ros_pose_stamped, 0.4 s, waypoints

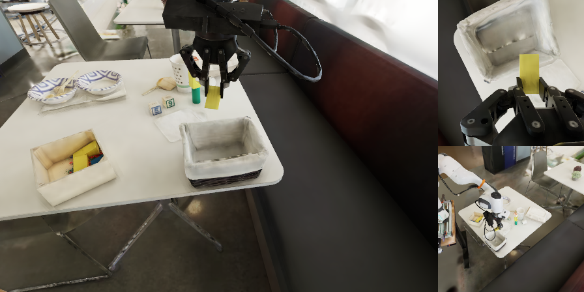R 517 -391 171, 0 0 -100, -13 99 0, 29. Camera 114 -511 408, 70 18 -69, 28 -96 2
pose: {position: {x: 0.5166, y: -0.3912, z: 0.1707}, orientation: {x: 0.063, y: -0.998, z: -0.002, w: 0.001}}
gripper: {position: 0.0291}

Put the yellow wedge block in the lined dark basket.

pose: {position: {x: 0.4629, y: -0.4280, z: 0.0895}, orientation: {x: 0.272, y: -0.962, z: 0.006, w: -0.004}}
gripper: {position: 0.0002}
